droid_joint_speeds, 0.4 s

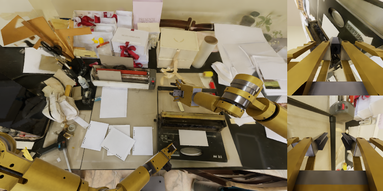R joints -23 67 29 -78 33 77 -28, 661 -164 118, 64 14 -76, 77 -7 64, 43. L joints 0 92 40 -101 -16 48 -19, 370 -138 85, 40 -64 -65, -34 55 -76, 0. Camera 306 34 703, 47 -5 -88, -4 -100 4

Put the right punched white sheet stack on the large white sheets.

[0.07, -0.12, 0.00, -0.19, 0.10, 0.12, 0.03, 0.51, -0.01, 0.00, 0.00, -0.01, -0.01, 0.01, 0.00, 1.00]
